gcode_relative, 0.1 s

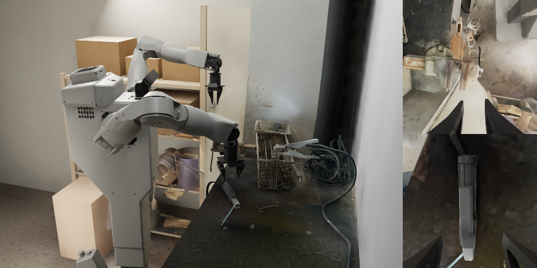R 504 -184 95, 2 1 -100, 95 33 2, 62. L 409 316 290, 1 -22 -98, -100 8 -2, 23. Base. Head 0 42. Camera 506 -1763 868, -8 94 -34, 100 8 0

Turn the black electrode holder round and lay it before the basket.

T1 G91 G1 X-3.6 Y-2.0 Z-16.9 A-0.2 B1.1 C-0.1 S57.8
T2 G91 G1 X0.0 Y0.0 Z0.0 A0.0 B0.0 C0.0 S24.5
